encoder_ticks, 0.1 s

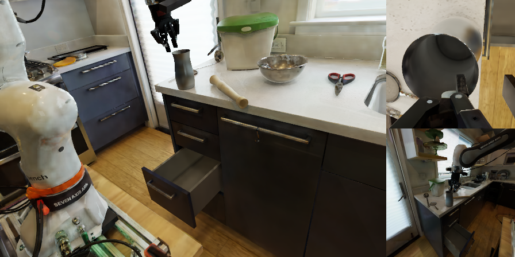R joints 14 2 3 -113 -3 125 -72, 588 163 188, 18 0 -98, -98 1 -18, 38. Camera -84 -563 374, 61 61 -51, 65 -75 -13
2204,2067,2079,762,2009,3472,1232,38

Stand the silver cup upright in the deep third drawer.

2208,2069,2077,763,2009,3469,1233,38
